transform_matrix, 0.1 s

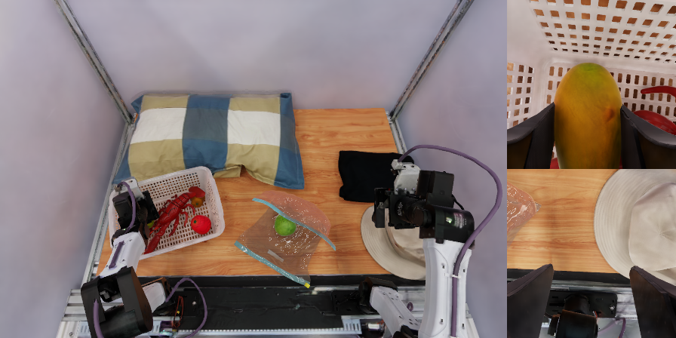R 193 -332 239, 53 2 -85, 5 -100 1, 74. L 289 414 51, 70 27 -66, 38 -92 3, 51. Camera -87 32 985, 50 0 -87, -1 -100 -1
right matrix: 0.845 0.047 0.533 0.193 0.044 -0.999 0.019 -0.332 0.533 0.007 -0.846 0.239; gripper: 0.074
left matrix: 0.602 0.381 0.702 0.289 0.270 -0.924 0.270 0.414 0.752 0.026 -0.659 0.051; gripper: 0.051

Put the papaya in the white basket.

right matrix: 0.854 0.049 0.519 0.189 0.042 -0.999 0.025 -0.331 0.519 0.001 -0.855 0.237; gripper: 0.075
left matrix: 0.597 0.397 0.697 0.289 0.261 -0.918 0.300 0.420 0.759 0.003 -0.651 0.044; gripper: 0.028
